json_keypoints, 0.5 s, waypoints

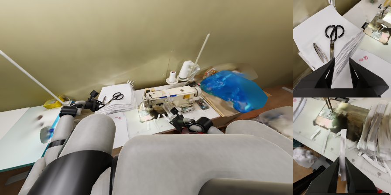R 354 -118 68, 41 46 -79, 65 -75 -10, 16. L 475 433 148, 58 -44 -68, -61 -79 -1, 39. Base. Camera 63 61 669, 68 2 -74, 0 -100 -2
{"right": {"points": [305.0, -172.9, 162.7, 342.0, -104.3, 69.7, 365.4, -131.5, 66.0]}, "left": {"points": [405.0, 485.5, 229.8, 456.9, 409.5, 147.2, 493.0, 456.4, 147.9]}, "base": [0.0, 0.0, 0.000]}

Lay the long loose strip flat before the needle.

{"right": {"points": [283.6, -60.5, 149.2, 337.7, -4.8, 57.1, 347.1, -22.2, 54.2]}, "left": {"points": [405.1, 485.5, 229.5, 456.9, 409.4, 147.0, 493.2, 456.6, 147.7]}}
